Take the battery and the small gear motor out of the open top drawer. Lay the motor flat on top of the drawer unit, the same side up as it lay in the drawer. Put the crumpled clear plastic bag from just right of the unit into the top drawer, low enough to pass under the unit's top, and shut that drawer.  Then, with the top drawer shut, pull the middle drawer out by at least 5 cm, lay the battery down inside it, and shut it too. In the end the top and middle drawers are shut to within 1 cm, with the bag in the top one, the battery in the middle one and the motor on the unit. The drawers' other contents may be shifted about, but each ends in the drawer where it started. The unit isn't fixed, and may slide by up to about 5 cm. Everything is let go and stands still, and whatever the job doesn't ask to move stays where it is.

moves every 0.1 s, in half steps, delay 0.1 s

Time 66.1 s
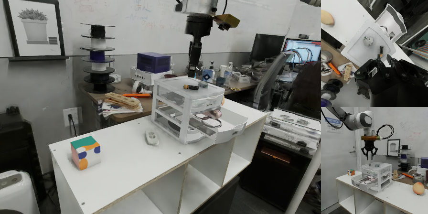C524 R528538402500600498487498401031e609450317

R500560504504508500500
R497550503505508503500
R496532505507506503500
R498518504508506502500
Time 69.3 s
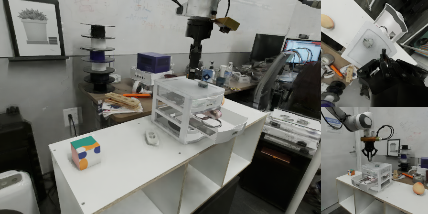C524 R528538402500600499483500401014e610449316

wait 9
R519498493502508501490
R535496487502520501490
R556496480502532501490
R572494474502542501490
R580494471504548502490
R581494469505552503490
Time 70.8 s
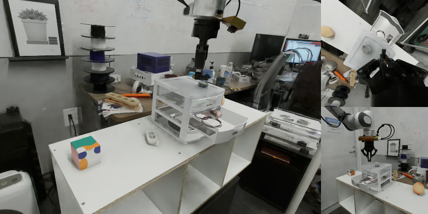C524 R535538400501600498470498404014e612447313

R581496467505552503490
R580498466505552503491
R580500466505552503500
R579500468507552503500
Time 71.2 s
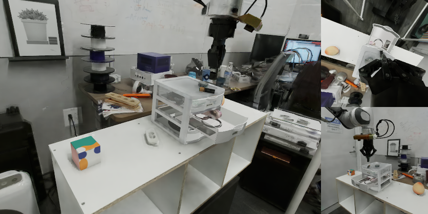C524 R546537396502600497449498414000e618441307

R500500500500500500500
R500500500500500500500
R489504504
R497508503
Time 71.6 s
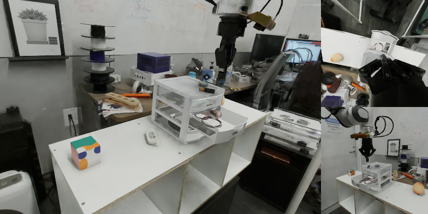C524 R550535394502600497442499419000e621438304

R498508504
R498506504
R498506504
R490506507500494500514
R482508509502484501513
R474506514504472502527
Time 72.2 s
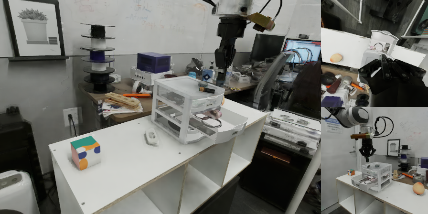C524 R550536394502600497443499418007e620439304

R467506518504464502518
R464504521505464503528
R463506523505466503521
R464506525505476503512
